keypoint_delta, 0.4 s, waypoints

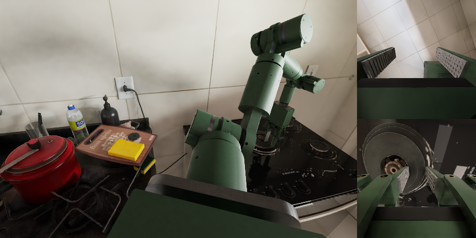R 476 566 687, 0 100 0, 33 0 -95, 38. L -489 592 -376, -27 96 7, 24 -1 97, 85. Base. Head -76 31. Camera 595, 0 53 85, 100 -1 0

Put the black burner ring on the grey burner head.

R500500500495500512505500488 L500500500 B500500500 E501500
